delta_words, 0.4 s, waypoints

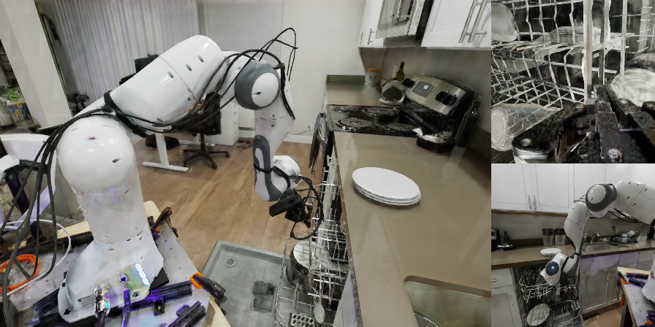R 256 650 762, 59 79 -17, -76 61 23, 0. Camera 451, 0 44 90, 100 0 0

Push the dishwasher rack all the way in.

R right 82 up 5 near 19 tipnear 1 ccw 1 tipright 2 open 1
